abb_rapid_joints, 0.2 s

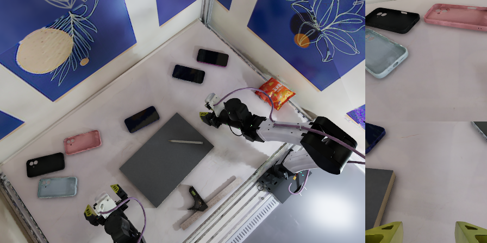R joints 9 87 29 25 -6 1, 384 -230 77, 81 23 -54, 23 -97 -6, 34. L joints -8 91 20 48 -12 4, 385 288 84, 92 8 -38, 3 -99 -14, 93. Camera 195 58 999, 22 -20 -96, -66 -75 0
T_ROB_R: MoveAbsJ [8.8,86.9,29.0,25.2,-5.8,0.7], vmax, fine, tool0;
T_ROB_R: g_MoveTo 34.2;
T_ROB_L: MoveAbsJ [-7.6,90.6,20.0,48.3,-11.8,4.4], vmax, fine, tool0;
T_ROB_L: g_MoveTo 92.8;

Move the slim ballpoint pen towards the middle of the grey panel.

T_ROB_R: MoveAbsJ [12.7,86.3,33.2,16.5,-9.2,-4.7], vmax, fine, tool0;
T_ROB_R: g_MoveTo 32.8;
